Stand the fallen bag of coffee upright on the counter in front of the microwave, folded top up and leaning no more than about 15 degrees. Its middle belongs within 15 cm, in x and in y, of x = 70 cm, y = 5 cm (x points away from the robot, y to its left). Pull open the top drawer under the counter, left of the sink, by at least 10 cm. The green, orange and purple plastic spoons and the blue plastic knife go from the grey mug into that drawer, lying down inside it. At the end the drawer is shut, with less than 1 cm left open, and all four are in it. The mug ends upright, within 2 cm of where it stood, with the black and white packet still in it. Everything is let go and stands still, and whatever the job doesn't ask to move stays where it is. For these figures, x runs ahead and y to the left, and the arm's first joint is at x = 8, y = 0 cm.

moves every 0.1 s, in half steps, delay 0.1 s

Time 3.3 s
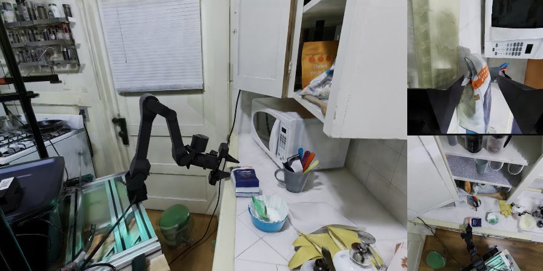C521 R531612439594533504533406498062

R516502499500500500460
R506500502500500498460
R502500502500500498460
R500498500500500500473
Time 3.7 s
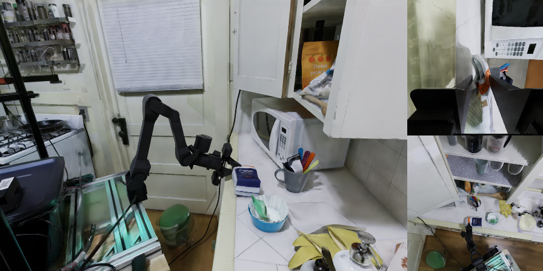C521 R534612439594533504533406498021

R500500502500500500479
R500500500500500500481
R500500500500500500481
R500500500500500500481
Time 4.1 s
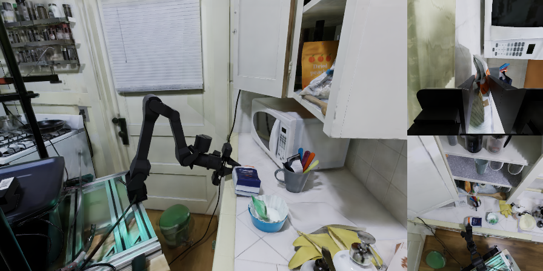C521 R534612439594533504533406499020

R500488498508500500490
R502474498516500499490
R502474494518500499490
R502474494518500499490
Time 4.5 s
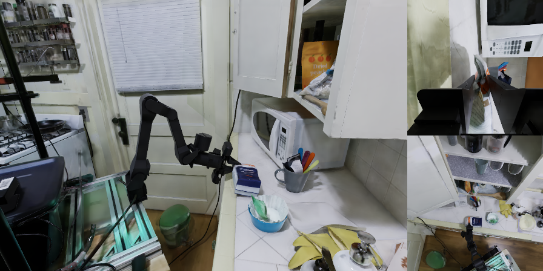C521 R534609438594533506533406491019

R502472496518498499490
R504472496518500499490
R502474496518500499483
R504470494520500497486
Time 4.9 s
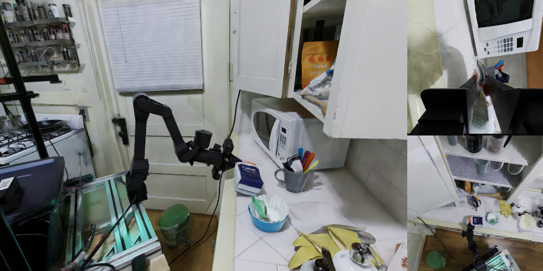C521 R534604437595531510532408479013

R504468494520500499487
R502480496514500499487
R502478496516500497488
R502472494522500497490
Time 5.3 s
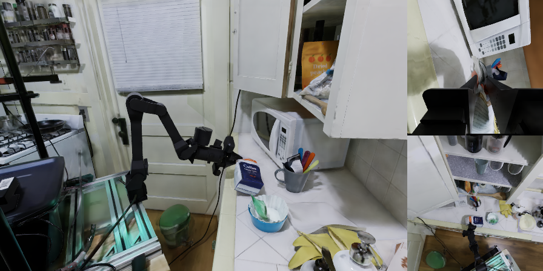C521 R535600436595530513532410470012

R502468492526500499490
R502480494516500499490
R502478496516500497490
R502474492522500497490
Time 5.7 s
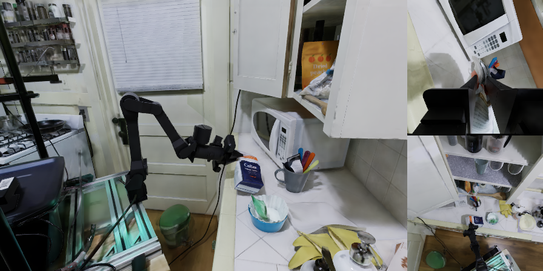C521 R535595435595527517532415457012

R502472490524500497490
R500472492526498497490
R500472490528498499490
R500476490524500499490
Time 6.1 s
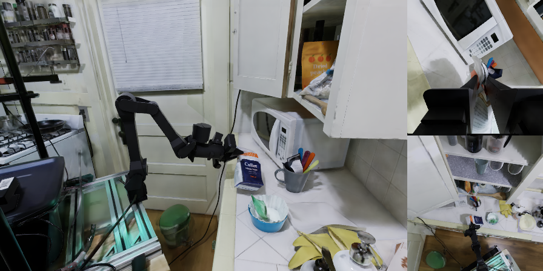C521 R535590433595522521531425441011

R502474490526500497490
R499472488528500497490
R499474488524500497490
R500476490524500499490
